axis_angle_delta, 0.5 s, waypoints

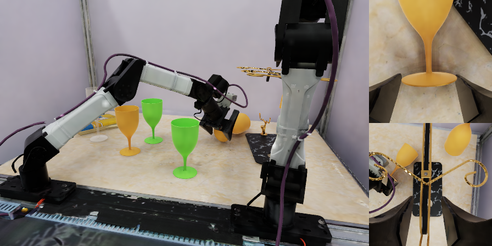R 392 -343 328, 83 12 -54, 14 -99 0, 44. L 460 -144 38, 62 -36 -69, -51 -86 -1, 86. Camera -473 -203 403, 92 20 -33, 22 -98 0

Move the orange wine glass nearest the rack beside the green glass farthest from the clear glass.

right position: 0.0 0.0 -0.1; rotation: 0.34 -0.41 -0.85 0.7; gripper: 4.4
left position: 0.3 -0.3 0.0; rotation: -0.85 -0.52 -0.07 1.1; gripper: 6.6
